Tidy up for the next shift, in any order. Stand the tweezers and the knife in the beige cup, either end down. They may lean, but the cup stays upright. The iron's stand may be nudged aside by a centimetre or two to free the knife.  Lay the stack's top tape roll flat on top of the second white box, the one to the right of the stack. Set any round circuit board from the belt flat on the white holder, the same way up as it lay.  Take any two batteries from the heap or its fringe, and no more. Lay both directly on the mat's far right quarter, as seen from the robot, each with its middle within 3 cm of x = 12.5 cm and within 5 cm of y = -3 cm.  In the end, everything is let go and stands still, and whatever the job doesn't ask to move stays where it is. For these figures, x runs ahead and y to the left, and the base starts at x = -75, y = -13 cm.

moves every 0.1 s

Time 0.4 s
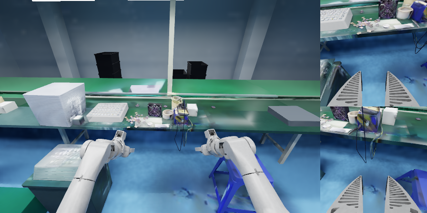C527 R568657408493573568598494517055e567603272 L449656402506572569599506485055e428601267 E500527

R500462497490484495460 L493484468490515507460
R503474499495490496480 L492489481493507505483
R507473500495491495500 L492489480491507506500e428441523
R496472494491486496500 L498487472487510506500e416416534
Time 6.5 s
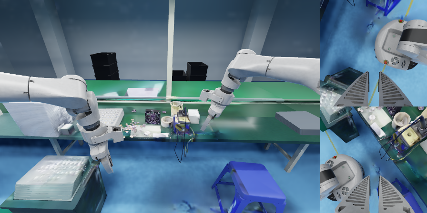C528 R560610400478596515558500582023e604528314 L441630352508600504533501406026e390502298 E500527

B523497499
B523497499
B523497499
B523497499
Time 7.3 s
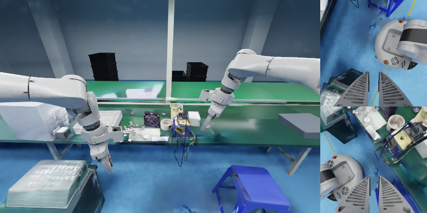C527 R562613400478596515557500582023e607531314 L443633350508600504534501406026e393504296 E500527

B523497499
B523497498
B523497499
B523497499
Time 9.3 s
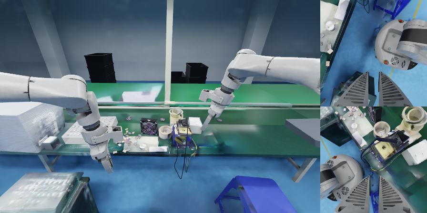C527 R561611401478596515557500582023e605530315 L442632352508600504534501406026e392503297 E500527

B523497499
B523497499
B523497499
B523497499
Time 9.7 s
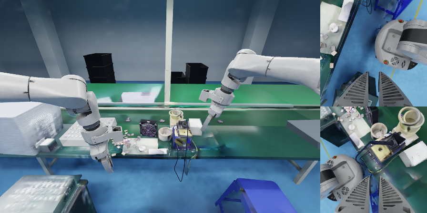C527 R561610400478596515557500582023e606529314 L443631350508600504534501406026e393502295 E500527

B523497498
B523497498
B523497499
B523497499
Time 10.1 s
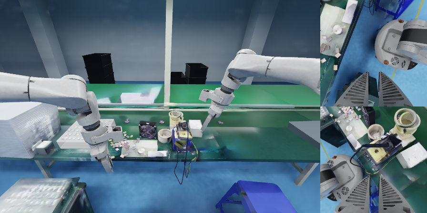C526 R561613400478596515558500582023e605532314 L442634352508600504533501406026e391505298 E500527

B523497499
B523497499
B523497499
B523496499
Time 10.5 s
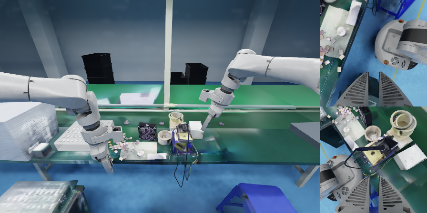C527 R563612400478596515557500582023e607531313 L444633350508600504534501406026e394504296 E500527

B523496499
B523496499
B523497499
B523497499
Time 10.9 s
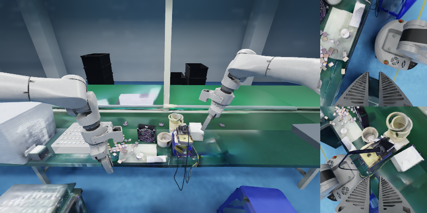C527 R561615399478596515556500583023e606534313 L442636349508600504534501406026e392507294 E500527

B523497498
B523497498
B523497499
B523497499
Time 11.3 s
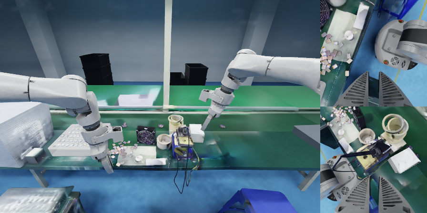C527 R562608398478596515557500582023e606526312 L443628349508600504533501406026e392499295 E500527

B523497499
B523497499
B523497499
B523497499
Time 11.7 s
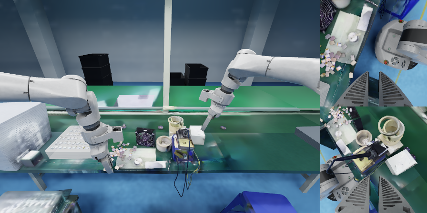C527 R564610402478596515556500583023e610528317 L446631352508600504535501406026e396502297 E500527

B523497499
B523497499
B523497499
B523497499
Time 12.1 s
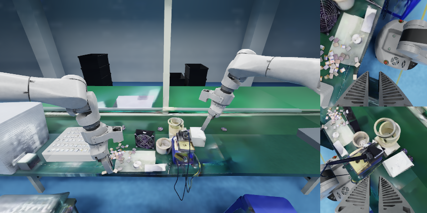C527 R563614401478596515557500582023e607533315 L444635352508600504534501406026e393506297 E500527

B523497498
B523497498
B523497499
B523496499
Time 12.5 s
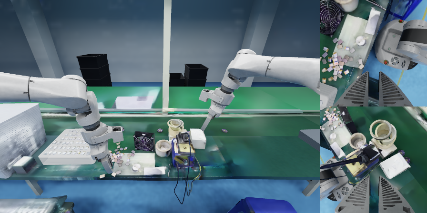C527 R561610401478596515558500582023e605528315 L442630352508600504533501406026e391502298 E500527

B523496499
B524496499
B524497499
B524497499
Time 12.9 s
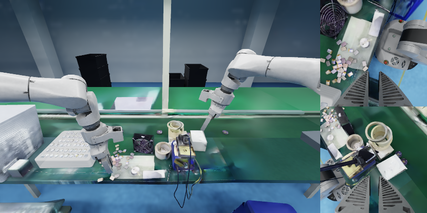C527 R563612399477596515556500583023e609530314 L445633348508600504535501406026e395504293 E500527

B523497499
B523497499
B523497499
B523497499
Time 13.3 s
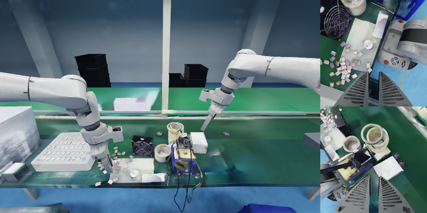C528 R557613404478596515556500583023e603531318 L439634353508600504534501406026e389505298 E500527

B523497499
B523497499
B523497499
B523497499
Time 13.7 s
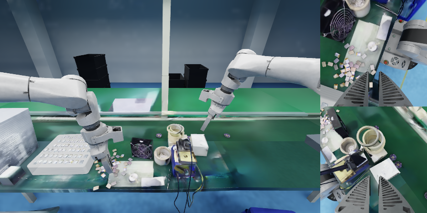C527 R562612400478596515557500582023e607531314 L443633350508600504534501406026e393504296 E500527

B523497499
B523497499
B523497498
B523497498
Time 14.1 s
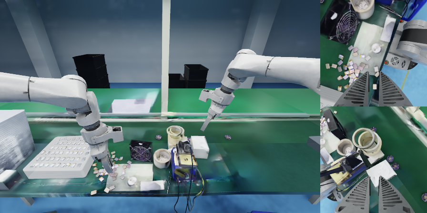C527 R557612402478596515557500582023e602530316 L439632353508600504534501406026e388503298 E500527

B523497499
B523497499
B523497499
B523497499
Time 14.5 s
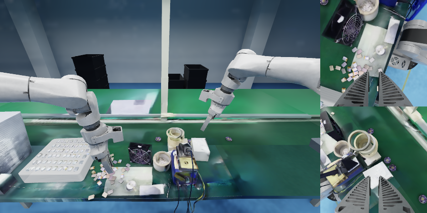C527 R561610398478596515556500583023e606529312 L442631348508600504534501406026e392502293 E500527

B523497499
B523497499
B523497499
B523497499
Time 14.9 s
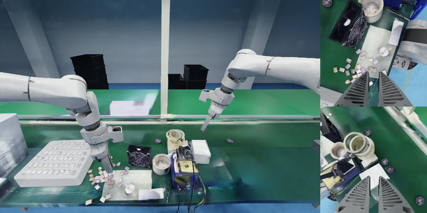C527 R556611398478596515558500582023e600529312 L437631350508600504533501406026e386503295 E500527

B523497499
B518497499
B513497499
B509498499
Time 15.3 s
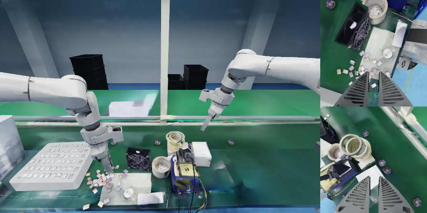C527 R563613398478596515557500582023e608531312 L444633349508600504534501406026e394505294 E500527

B505498500
hold
hold
hold
L492508509499495501494
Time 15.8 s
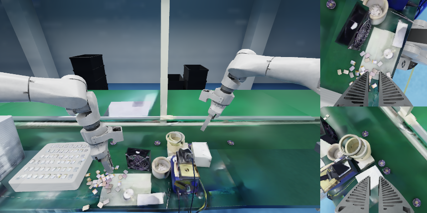C527 R563613398478596515557500582023e608531312 L444634349508600504535501406025e394505295 E500527

L483517518498490502494
L478523521498488502500
L485517512498492502500
L487517512499492502500
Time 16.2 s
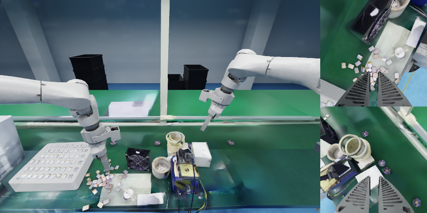C527 R563613398478596515557500582023e608531312 L437640356505600503547500412020e397508299 E500527

L483520517499490502500
L478523517498489503500e515508518
L486517512498492502500e513504515
L490512513499494501500
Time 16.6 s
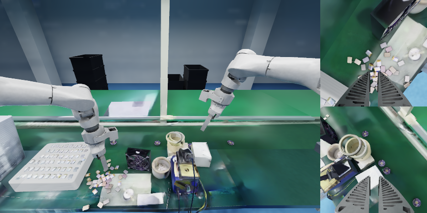C527 R563613398478596515557500582023e608531312 L430647362502600502558500419020e401511305 E500527

L491512512499494501500
L492512510499494501500
L494510508499496501500
L494508507499497501500
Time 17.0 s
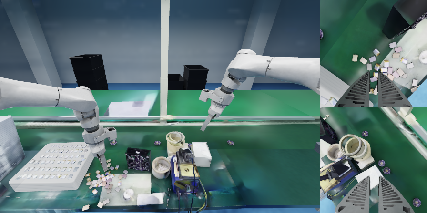C527 R563613398478596515557500582023e608531312 L426651366500600500564500423020e404513308 E500527

L497506506500497500500
L498505505
L498505503500498500500e507498505
L498504503e508497506
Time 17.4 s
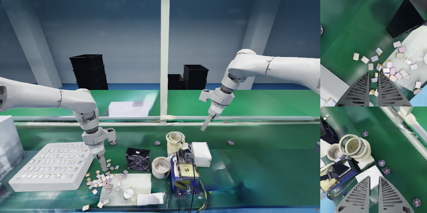C527 R563613398478596515557500582023e608531312 L425654367500600500566500425020e406514310 E500527

L499500508500498500500
L499501507
L499503503
L500503501
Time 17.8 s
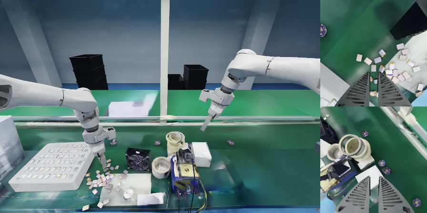C527 R563613398478596515557500582023e608531312 L424654369500600500568500427020e408514311 E500527

hold
hold
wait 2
L500508500500499501500
L500513500
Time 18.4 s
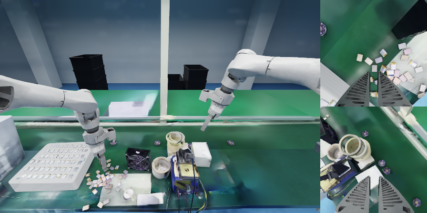C527 R563613398478596515557500582023e608531312 L424656369499600500568500427020e408515312 E500527

L501513499
L502511500
L502509501
L502507501
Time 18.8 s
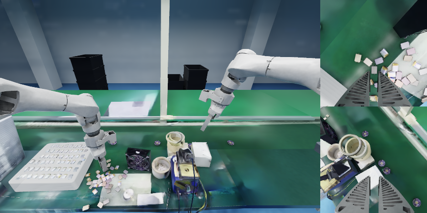C527 R563613398478596515557500582023e608531312 L424660369499600500568500427020e409518313 E500527

L502505501
L502505501
L501505501
L501505501
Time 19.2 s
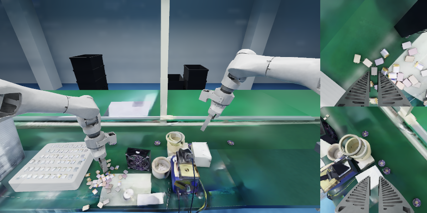C527 R563613398478596515557500582023e608531312 L424662369499600500568500427020e410519313 E500527

L501505501
L502503500
L502501500
L502500500
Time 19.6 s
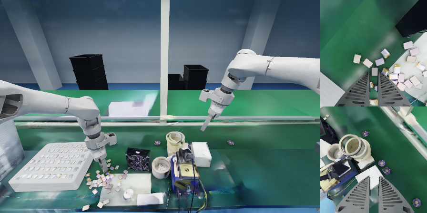C527 R563613398478596515557500582023e608531312 L424663369499600500568500427020e410520313 E500527

L502500500
L502500500
L502500500
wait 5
L501500500500500500495
L501500500500500500495
L500500500500500500494
L499500500500500500494
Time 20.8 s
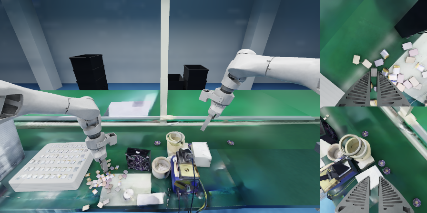C527 R563613398478596515557500582023e608531312 L424663369499600500568500427015e410520313 E500527

L499500500500500500495
L499500500500500500495
L500500500500500500507
hold
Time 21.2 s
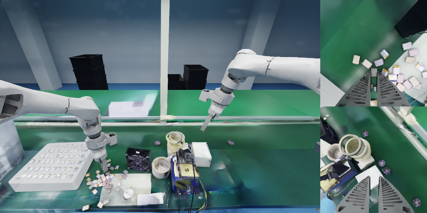C527 R563613398478596515557500582023e608531312 L424663369500600500568500427014e410519313 E500527

L502489499
L505477498
L516480494500497500500
L527489491501496500500
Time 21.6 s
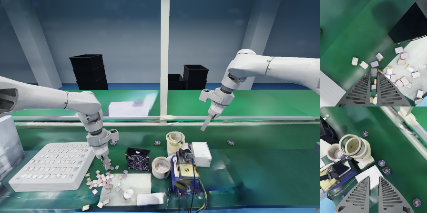C527 R563613398478596515557500582023e608531312 L430657368500600501570500428014e409516312 E500527

L527497486500497501500
L527500482499497501500
L530501482499496501500
L532502482498496501500
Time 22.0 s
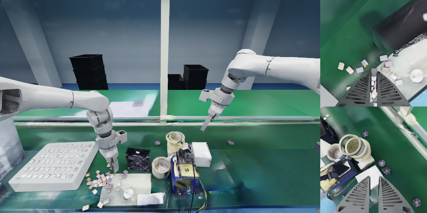C527 R563613398478596515557500582023e608531312 L443656363500600501574501433014e409517313 E500527

L520502487e511496507
L521501488499499500500e511494507
L530496494502497500500
L536497490501497500500
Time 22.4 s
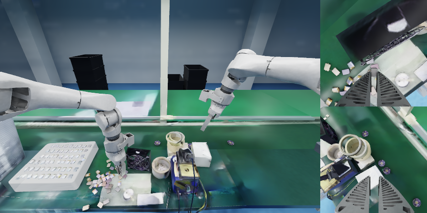C527 R563613398478596515557500582023e608531312 L453656357500600500577500436014e413517315 E500527

L524500492
L522502493500499500500
L523502492500497500500
L523503491e513497507
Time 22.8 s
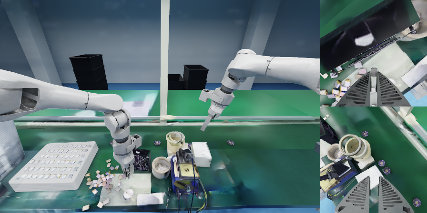C527 R563613398478596515557500582023e608531312 L462656354500600500579500439014e417517317 E500527

L516503493e511497505
L514502498501499500500
L511505498
L508507497
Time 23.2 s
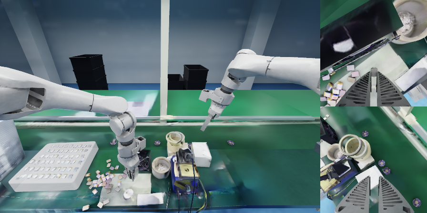C527 R563613398478596515557500582023e608531312 L467658353500600501580500440014e419517319 E500527

L505506496
L502506498
L500506499
L500507499
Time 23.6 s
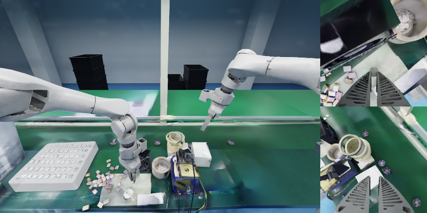C527 R563613398478596515557500582023e608531312 L468660352500600500580500440014e420519319 E500527

L500507500
L499507500
L499506500
L499504500
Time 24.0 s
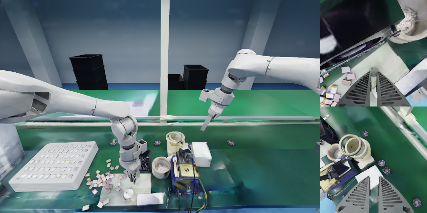C527 R563613398478596515557500582023e608531312 L468662352500600500580500440014e421520320 E500527

hold
hold
hold
L499501501500500500514
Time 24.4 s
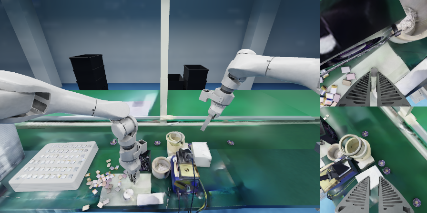C527 R563613398478596515557500582023e608531312 L468662352500600500580500440016e421520320 E500527

L500500500500500500511
L500500500500500500507
hold
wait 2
L500486500
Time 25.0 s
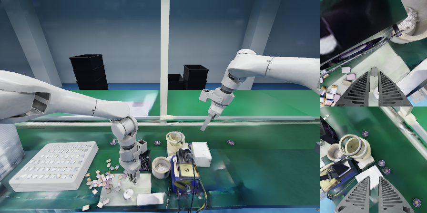C527 R563613398478596515557500582023e608531312 L468661352500600500580500440024e421519319 E500527

L500472501
L500456505501499500500
L501448509503499499500
L502443512504499499500
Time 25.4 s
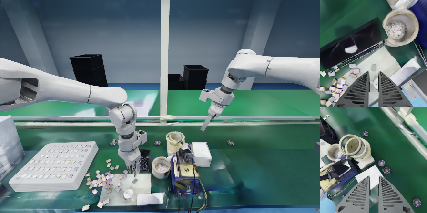C527 R563613398478596515557500582023e608531312 L469645353501600502581500441024e418510317 E500527

L502441512503499499500
L504444516504500498500
L504448519504499498500
L507459526505498498500
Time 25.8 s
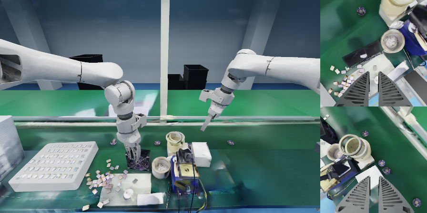C527 R563613398478596515557500582023e608531312 L471625359504600507582501442024e417499313 E500527

L511468535506498497500
L513483535505499497500
L512494535505499497500
L512500531504499498500
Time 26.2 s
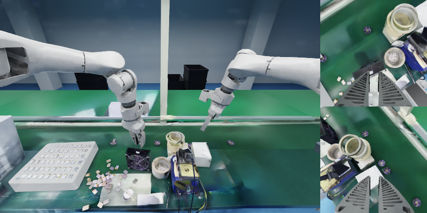C527 R563613398478596515557500582023e608531312 L476619373508599514583501444024e420498314 E500527

L512506530504498497500
L514510532505498497500
L512513529505498497500
L513517527505498497500
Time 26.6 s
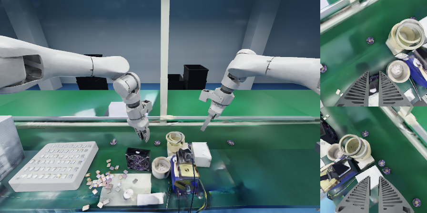C527 R563613398478596515557500582023e608531312 L481622386511597522585502447024e423502317 E500527

L512522527505498496500
L512523526505498496500
L511525524504498497500
L511527523504498497500
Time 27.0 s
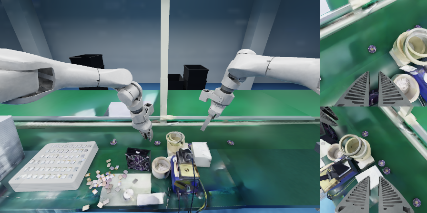C527 R563613398478596515557500582023e608531312 L485631397515595529586502449024e426509320 E500527

L511528523505498496500
L507518514503498497500
L507518514503498498500
L510522521504498497500
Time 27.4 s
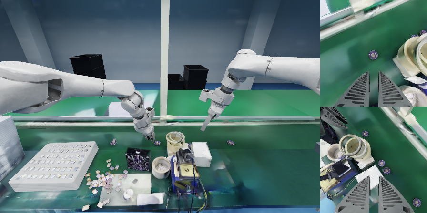C527 R563613398478596515557500582023e608531312 L488640404518592535588501452024e428516322 E500527

L511525521504499497500
L507518513503499498500
L505515511502499498500
L504515512502499498500
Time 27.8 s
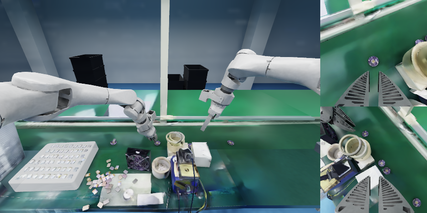C527 R563613398478596515557500582023e608531312 L491646410520590539588500453024e431522324 E500527

L504514511502499499500
L504512508502499499500
L504509507
L502508506501500499500
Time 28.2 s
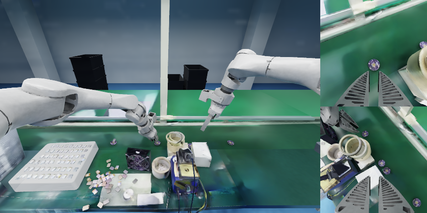C527 R563613398478596515557500582023e608531312 L493651414521589541589500454024e434525324 E500527

L502506505e500509500
L501505504501499500500
L500507500
L500507501
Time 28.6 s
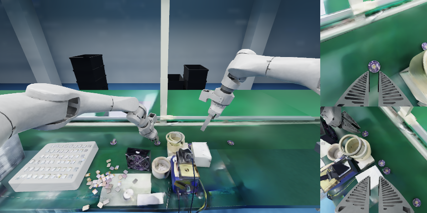C527 R563613398478596515557500582023e608531312 L493653415521588542589500455024e434528325 E500527

L501504504501500499500
L501503503
L500502501
hold
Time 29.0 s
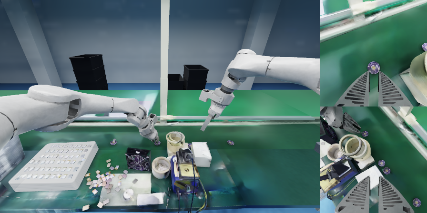C527 R563613398478596515557500582023e608531312 L494653416522588543589500455024e435529325 E500527

hold
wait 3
L502506508500500500535
L505510513500500500535
L507510510500500501520
